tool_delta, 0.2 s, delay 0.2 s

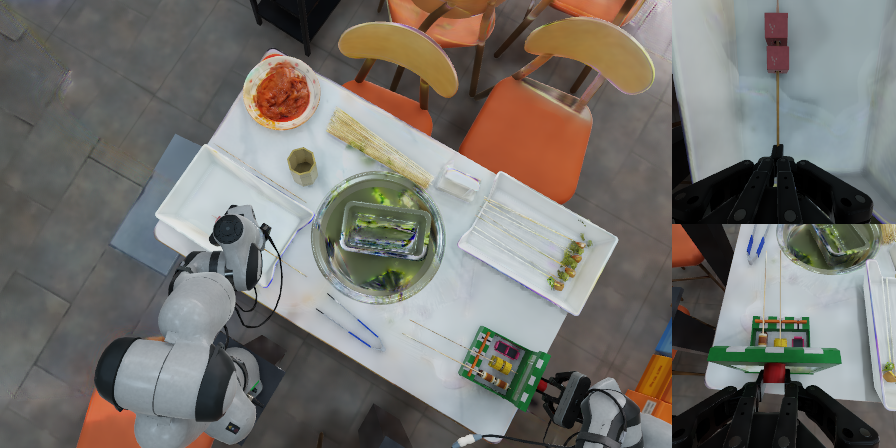R 519 1289 -236, -38 90 20, 44 -1 90, 27. L -227 1435 132, 5 100 -2, 54 -1 84, 2. Camera 1475, 0 99 14, 100 0 0

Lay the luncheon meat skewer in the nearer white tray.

R501502503500499501498 L501502505501501500498
